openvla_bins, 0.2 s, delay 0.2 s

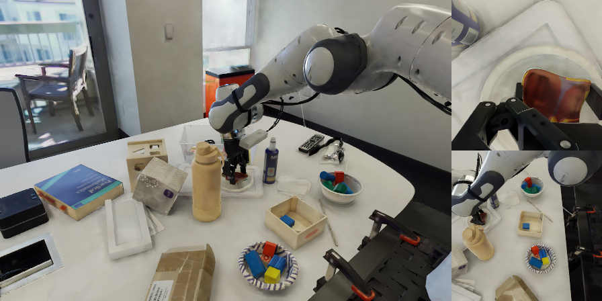R 47 105 1080, 13 93 34, -58 35 -74, 69. Camera 639, 2 -88 -47

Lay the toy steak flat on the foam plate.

128 128 128 127 129 127 164
